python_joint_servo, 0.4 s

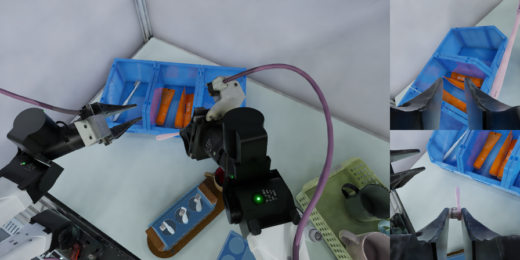R joints 44 106 100 -19 -20 18, 343 115 292, 39 83 -40, 74 -54 -41, 14. L joints 7 51 30 20 39 29, 328 254 268, 85 -53 -1, -47 -75 -46, 25. Camera 149 -28 770, 38 24 -89, 52 -86 -2
right.servo_j([0.769, 1.858, 1.753, -0.334, -0.344, 0.315])
right.gripper.move(0.014)
left.servo_j([0.120, 0.897, 0.517, 0.347, 0.679, 0.508])
left.gripper.move(0.025)

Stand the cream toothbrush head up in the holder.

right.servo_j([0.734, 1.598, 1.784, -0.599, -0.328, 0.171])
right.gripper.move(0.000)
left.servo_j([0.346, 1.227, 0.916, -0.165, 0.488, 0.478])
left.gripper.move(0.026)
